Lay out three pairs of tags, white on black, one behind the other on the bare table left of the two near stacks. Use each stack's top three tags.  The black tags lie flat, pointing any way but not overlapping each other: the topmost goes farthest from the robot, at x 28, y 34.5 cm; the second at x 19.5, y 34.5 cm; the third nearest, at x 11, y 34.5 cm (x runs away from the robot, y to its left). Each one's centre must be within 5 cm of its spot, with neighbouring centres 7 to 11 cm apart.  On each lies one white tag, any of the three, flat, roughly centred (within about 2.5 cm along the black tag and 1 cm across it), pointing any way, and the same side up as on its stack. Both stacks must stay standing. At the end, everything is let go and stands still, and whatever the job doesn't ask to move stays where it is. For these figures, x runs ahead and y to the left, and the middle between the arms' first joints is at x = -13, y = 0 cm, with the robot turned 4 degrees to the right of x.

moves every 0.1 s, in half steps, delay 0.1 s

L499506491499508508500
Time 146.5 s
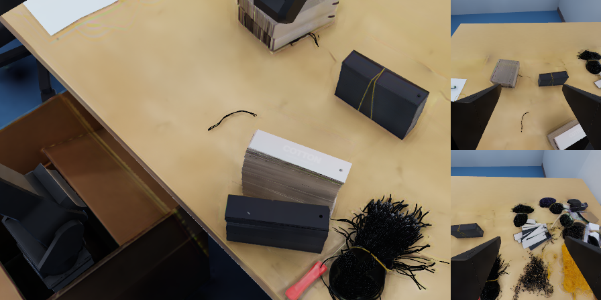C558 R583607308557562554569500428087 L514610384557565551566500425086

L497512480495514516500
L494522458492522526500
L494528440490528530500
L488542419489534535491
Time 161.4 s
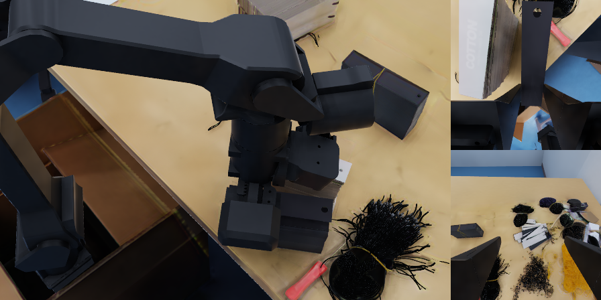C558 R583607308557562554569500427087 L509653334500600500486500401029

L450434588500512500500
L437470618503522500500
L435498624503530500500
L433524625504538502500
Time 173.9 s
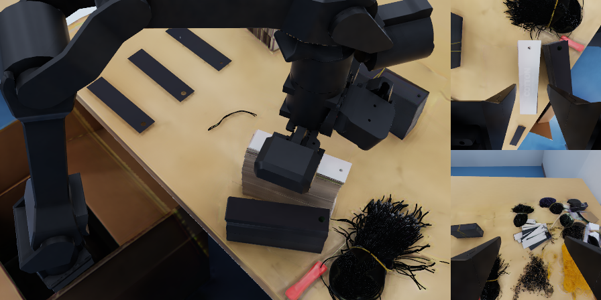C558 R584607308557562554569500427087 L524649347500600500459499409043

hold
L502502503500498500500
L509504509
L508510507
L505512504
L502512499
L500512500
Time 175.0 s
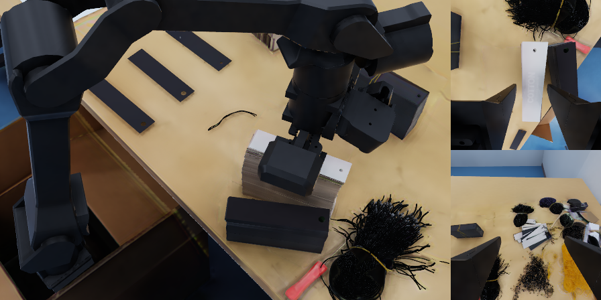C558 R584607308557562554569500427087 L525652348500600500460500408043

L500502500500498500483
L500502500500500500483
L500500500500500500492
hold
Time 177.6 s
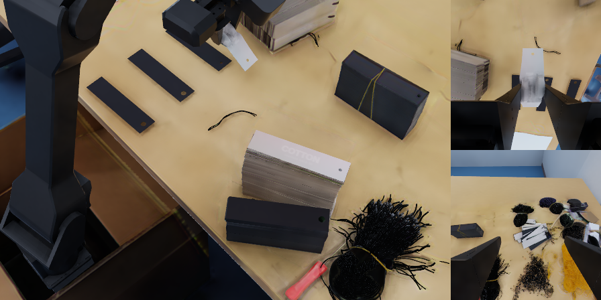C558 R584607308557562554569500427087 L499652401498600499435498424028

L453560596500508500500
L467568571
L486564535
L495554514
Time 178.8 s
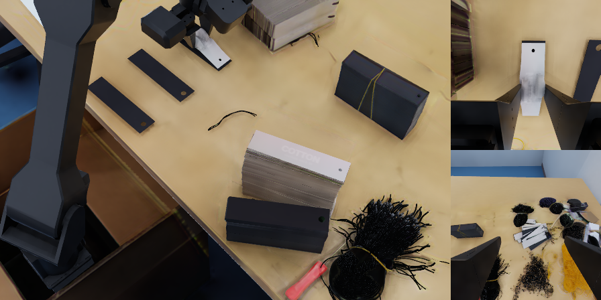C558 R584607308557562554569500427087 L491676418498600498431498428028

L500510500
L500508500
hold
hold
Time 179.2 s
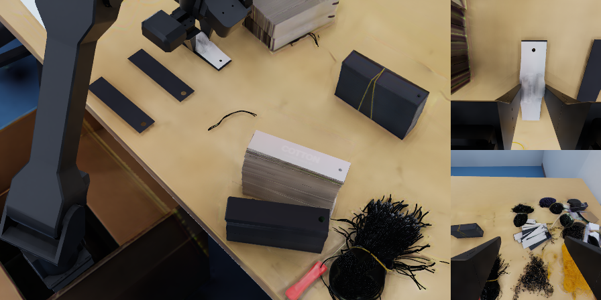C558 R584607308557562554569500427087 L491678418498600498431498428028

hold
hold
L500500500501500502517
L500498500501500502517
L500496500500500500510
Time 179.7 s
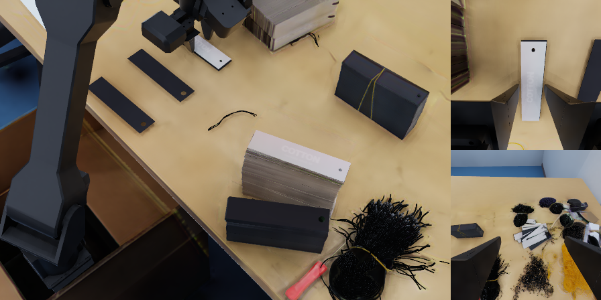C558 R584607308557562554569500427087 L490678418498600498431498428041

L500494500
L502478499
L502466499
L515442477
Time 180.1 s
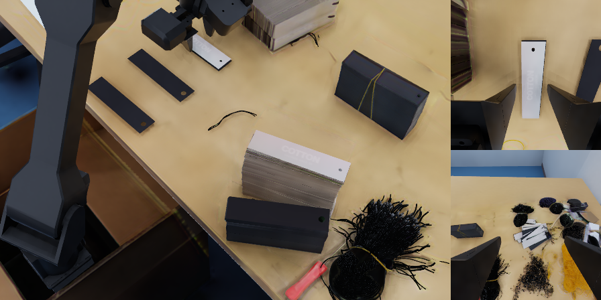C558 R584607308557562554569500427087 L490676418498600498431498428043

L529428452
L551432414502494499500
L565446388500488500500
L573454375499482498500
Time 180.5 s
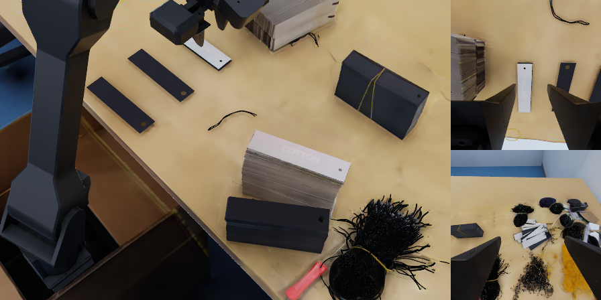C558 R584607308557562554569500427087 L498663407498600499432498427043

L573454375499476498500
L571454374499472498500
L574454374499470498500
L571456374499472498500
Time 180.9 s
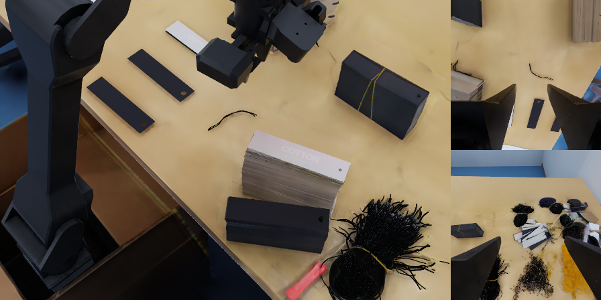C558 R584607308557562554569500427087 L512654382499600499445498417043

L573454375499474498500
L569464378499480498500
L567476385500486500500
L555496406500494500500
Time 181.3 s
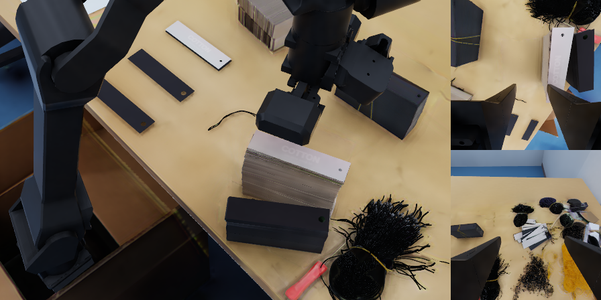C558 R584607308557562554569500427087 L525646360499600499458499409043

L546508424
L527520458
L513526481
L500518497
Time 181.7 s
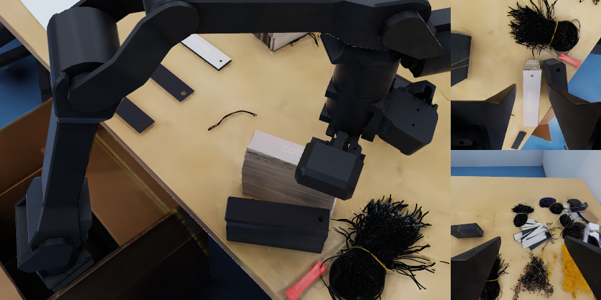C558 R584607308557562554569500427087 L534648344499600499460499408043

L500506500
hold
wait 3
L502508499500498500500
L500518500
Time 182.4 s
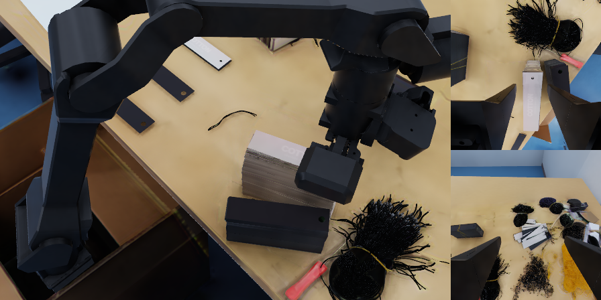C558 R584607308557562554569500427087 L534650344499600499460499408043

L500518500
L500514500
L500508500
L502504499
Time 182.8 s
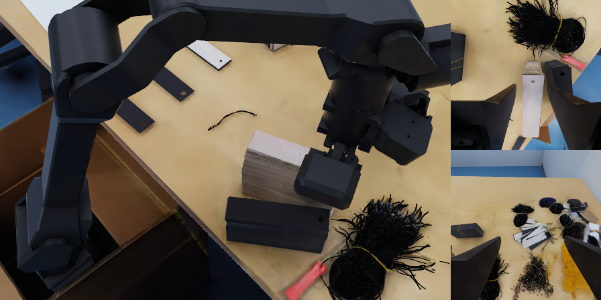C558 R584607308557562554569500427087 L534653344499600499461499408043

L502502499
hold
L500500500500498500485
L500500500500498500485
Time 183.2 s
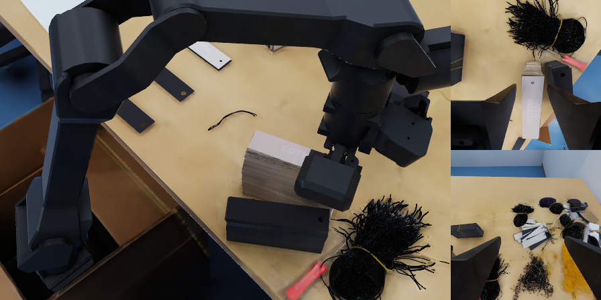C558 R584607308557562554569500427087 L535653344499600499461499408039

L500500500500500500493
hold
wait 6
L498484501500500500495
L497468502500500500495
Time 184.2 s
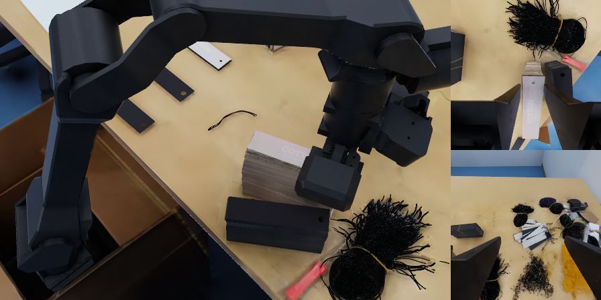C558 R584607308557562554569500427087 L535653344499600499461499408030

L472462530500500500495
L444466556500500500508
L416496586500508500500
L403524598501518502500
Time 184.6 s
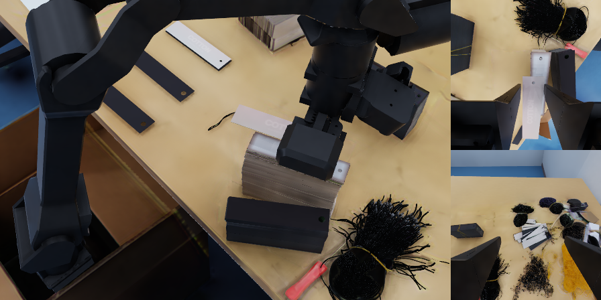C558 R584607308557562554569500427087 L527646352499600499461499408030

L398544604501526502500
L398550601503532500500
L398552601503536500500
L399552603501536502500
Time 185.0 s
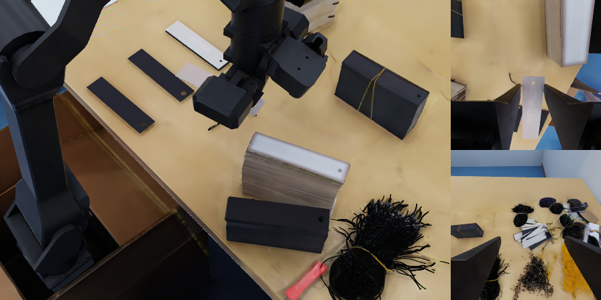C558 R584607308557562554569500427087 L507655372499600499445499417030

L403552601501528502500
L405554597501522502500
L427562573501512502500
L450568551
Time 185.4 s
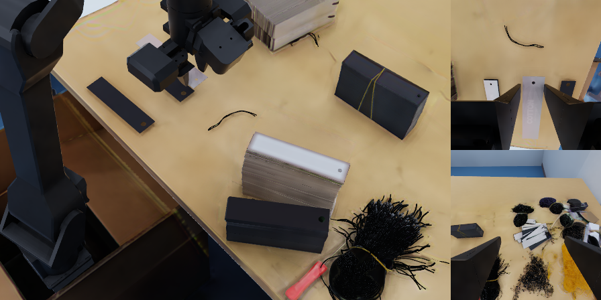C558 R584607308557562554569500427087 L488665391498600499430498428030

L479560525
L493550510
L500530503
L500516500
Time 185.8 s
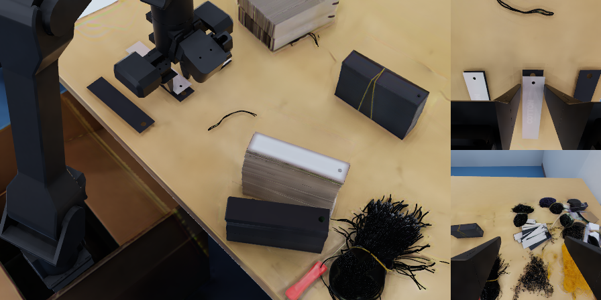C558 R584607308557562554569500427087 L483676396498600499429498429030

L502506499
L500506497
hold
hold
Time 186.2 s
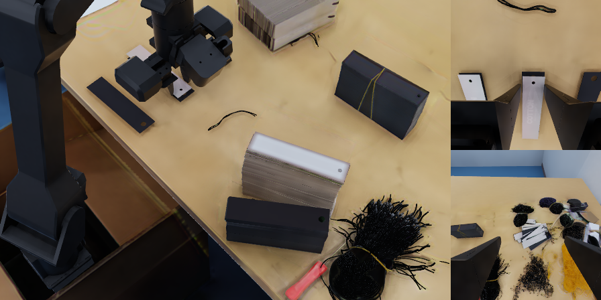C558 R584607308557562554569500427087 L483678396498600499429498429030

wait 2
L500500500500500500515
L500498503500500500515
L500496500500500500509
L500494500
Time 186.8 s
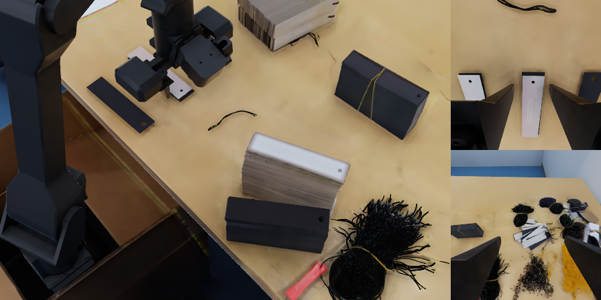C558 R584607308557562554569500427087 L483678396498600499429498429049

L500484500
L500472500
L512448486
L526434471
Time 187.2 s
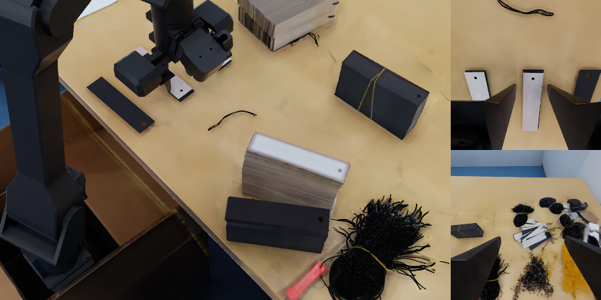C558 R584607308557562554569500427087 L483674396498600500429498429043

L554432446499496498500
L573440424499490498500
L587448412499480498500
L589450408499472498500
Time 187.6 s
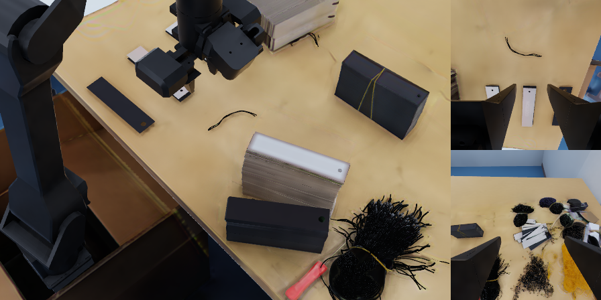C558 R584607308557562554569500427087 L495661384498600499433498426043

L591450407499468498500
L589450408499468498500
L589452408499470498500
L589454408499472498500
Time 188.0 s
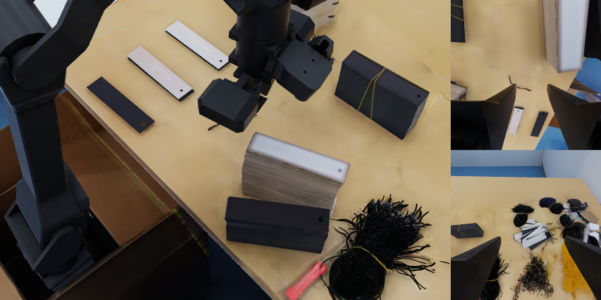C558 R584607308557562554569500427087 L513652366499600499450499414043

L585464413499480498500
L580476420499486498500
L563498437
L551512451
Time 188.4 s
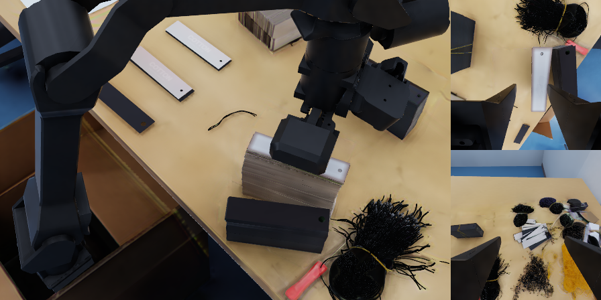C558 R584607308557562554569500427087 L528646351500600499460499408043

L527522473
L512524489
L503516500
L501504502
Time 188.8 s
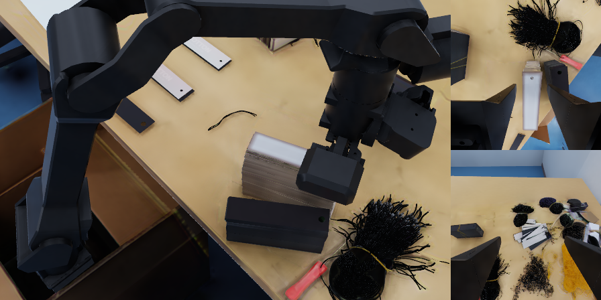C558 R584607308557562554569500427087 L535650344500600499462499408043

hold
hold
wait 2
L500508500
L499518498
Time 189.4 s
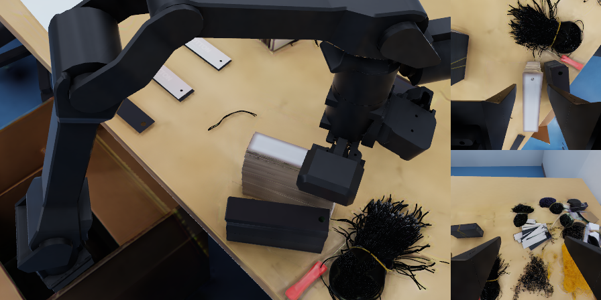C558 R584607308557562554569500427087 L535650344500600499462499408043

L497518500
L500512500
L500506500
L500506500
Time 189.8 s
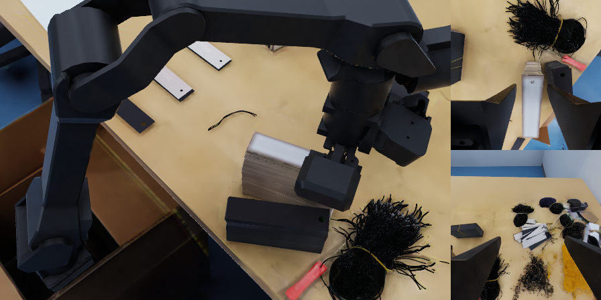C558 R584607308557562554569500427087 L534653344500600499462499408043

L500504500
hold
L497500500500500500482
L497500500500500500482
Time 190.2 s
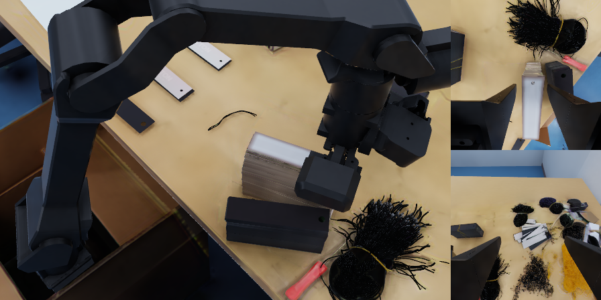C558 R584607308557562554569500427087 L534654344500600499462499408039

L500502500500500503491
hold
hold
hold
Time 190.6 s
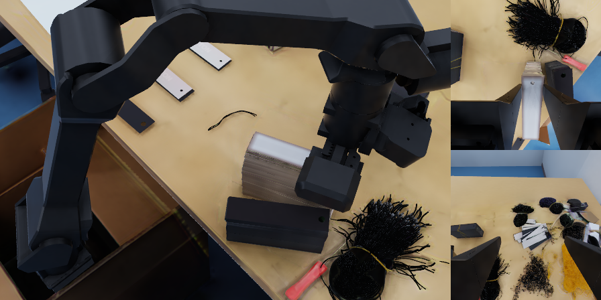C558 R584607308557562554569500427087 L534654344499600499462499408027

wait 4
L498486501500500500495
L497472502499500498495
L470464517502500499495
L445462530502500499508
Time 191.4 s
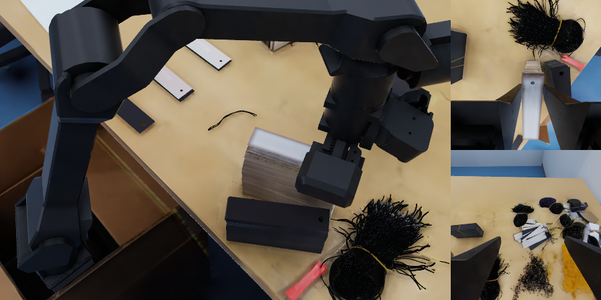C558 R584607308557562554569500427087 L534651344499600499462499408027

L412480549500504500500
L390498560501510502500
L381518567501518502500
L382528566503524500500
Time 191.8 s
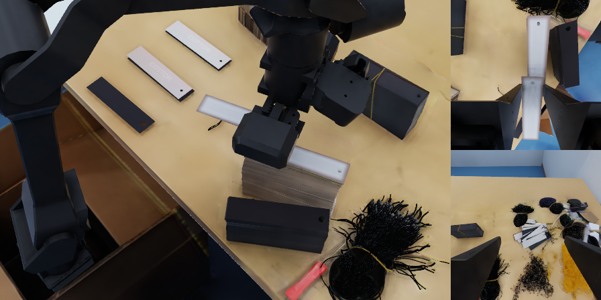C558 R584607308557562554569500427087 L515647355499600499458499409027

L385542564501528502500
L388552564501530502500
L388556564501530502500
L388554564503528500500
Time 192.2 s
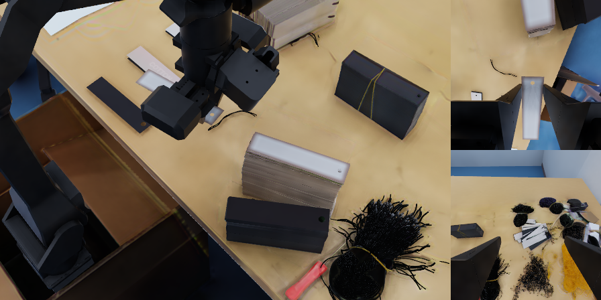C558 R584607308557562554569500427087 L492655367498600499441498419027

L398554560503522500500
L405558557501516502500
L432562539500508500500
L456564527
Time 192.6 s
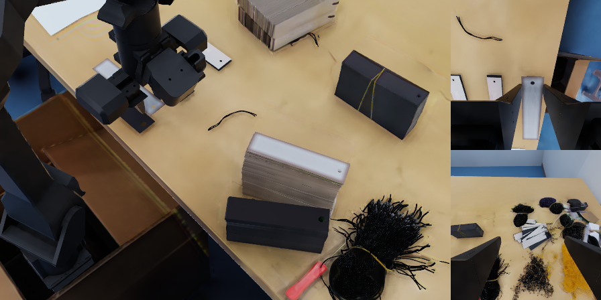C558 R584607308557562554569500427087 L474665378498600500431499427027

L481554511
L494544505
L501526502
L500514500
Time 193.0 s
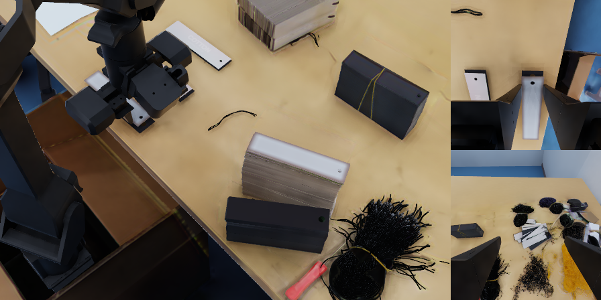C558 R584607308557562554569500427087 L468677381499600499430499428027

L500506500
L500506500
hold
hold
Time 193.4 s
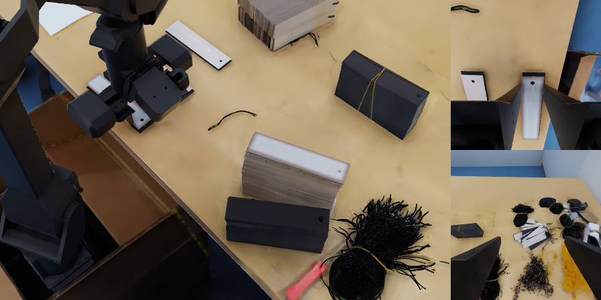C558 R584607308557562554569500427087 L469678381499600499430499428027

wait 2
L499500498500500500518
L502500499500500500518
L502496499500500500510
L500494500
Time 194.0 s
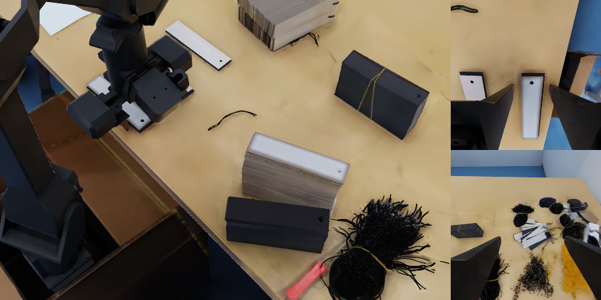C558 R584607308557562554569500427087 L468678381499600499430498428049

L500482500
L500470500
L506442501501500502505
L510420497500500500505
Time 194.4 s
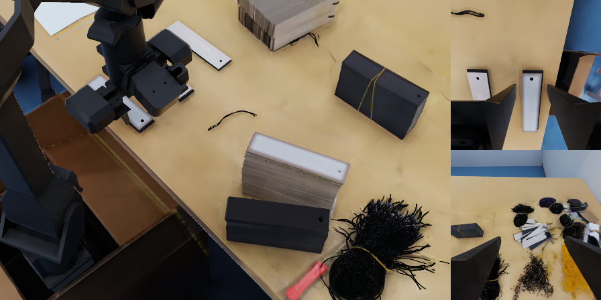C558 R584607308557562554569500427087 L469675381499600499430499428042

L529404496502500499528
L541404492500498500525
L548418495502500499526
L542434494500500500509
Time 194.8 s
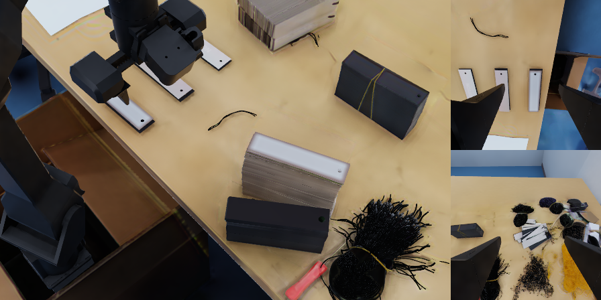C558 R584607308557562554569500427087 L475656380499600499430498428076

L531456495500500500509
L519472496
L507488500
L503496500
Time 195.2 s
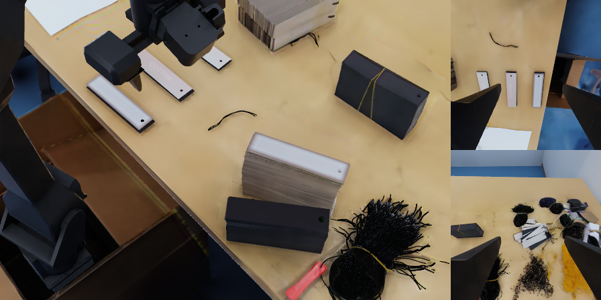C558 R584607308557562554569500427087 L481648379499600499430499428087

hold
hold
hold
hold
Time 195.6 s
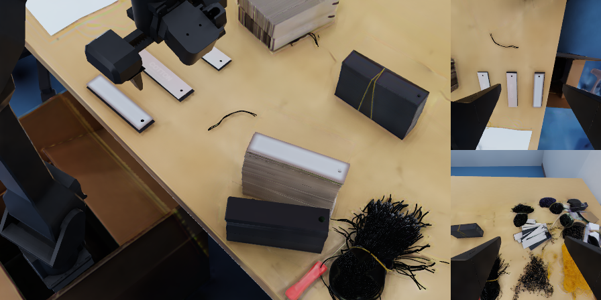C558 R584607308557562554569500427087 L481648379499600499430499428087

hold
hold
hold
hold
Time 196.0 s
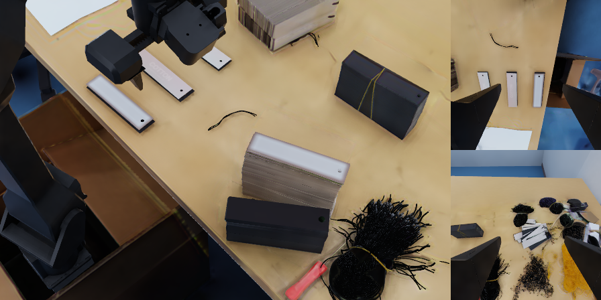C558 R584607308557562554569500427087 L481648379499600499430499428087

hold
hold
hold
hold
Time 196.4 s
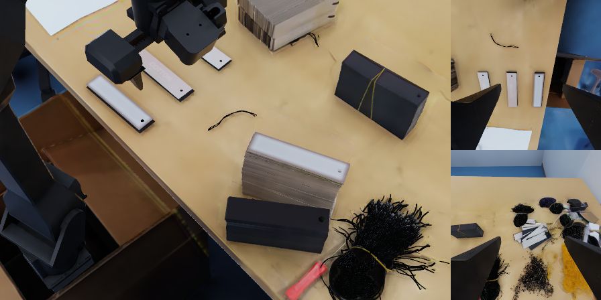C558 R584607308557562554569500427087 L481648379499600499430499428087

done
